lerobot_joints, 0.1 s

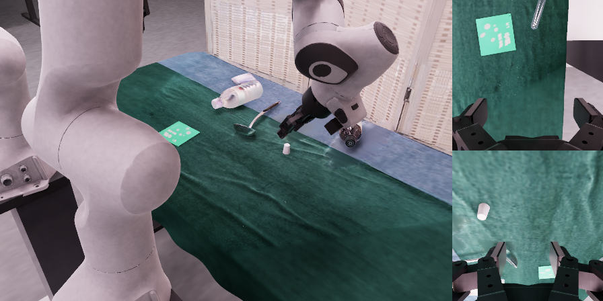R joints 8 11 -13 -133 49 128 4, 497 -191 145, -1 56 -83, -100 0 0, 44. L joints -1 -41 0 -154 -1 113 45, 325 245 311, -2 -1 -100, -100 0 2, 85. Camera -159 -675 639, 55 60 -57, 74 -68 0
{"right_j1.pos": 8.1, "right_j2.pos": 10.9, "right_j3.pos": -13.5, "right_j4.pos": -133.0, "right_j5.pos": 48.7, "right_j6.pos": 127.9, "right_j7.pos": 3.7, "right_grip.pos": 52, "left_j1.pos": -0.7, "left_j2.pos": -40.5, "left_j3.pos": 0.2, "left_j4.pos": -154.3, "left_j5.pos": -0.7, "left_j6.pos": 112.6, "left_j7.pos": 44.9, "left_grip.pos": 100}

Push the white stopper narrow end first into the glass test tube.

{"right_j1.pos": 4.5, "right_j2.pos": 23.5, "right_j3.pos": -11.5, "right_j4.pos": -122.6, "right_j5.pos": 58.3, "right_j6.pos": 121.6, "right_j7.pos": -4.0, "right_grip.pos": 52, "left_j1.pos": -0.7, "left_j2.pos": -40.5, "left_j3.pos": 0.2, "left_j4.pos": -154.3, "left_j5.pos": -0.7, "left_j6.pos": 112.6, "left_j7.pos": 44.9, "left_grip.pos": 100}
